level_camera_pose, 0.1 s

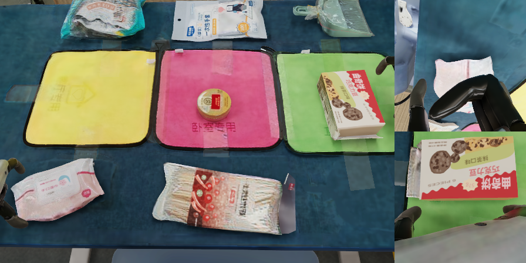R 396 630 471, -42 91 -2, -4 1 100, 104, tips 4 67 145, 4 161 145, -14 84 91, -31 83 84, -45 82 69. L -368 654 255, 39 91 12, -31 0 95, 102, tips 12 63 141, 20 157 143, 32 81 98, 42 80 77, 56 83 63. Camera 695, -3 85 52, 100 3 0
R599657368458591498496501600104t500500500i500500500m500500500r500500500l500500500 L408663314539591512469500595102t500500500i500500500m500500500r500500500l500500500

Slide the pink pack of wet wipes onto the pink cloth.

R598663368458591497496501600104 L408669314539591512469501595102
